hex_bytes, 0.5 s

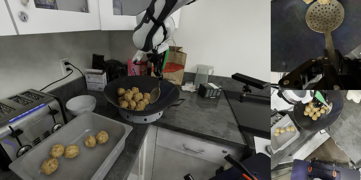R 148 276 701, 33 93 15, 26 -24 94, 17. Camera 492, 0 46 89, 100 -1 0

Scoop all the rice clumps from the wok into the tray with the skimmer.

8127FD8838169917ABFFF
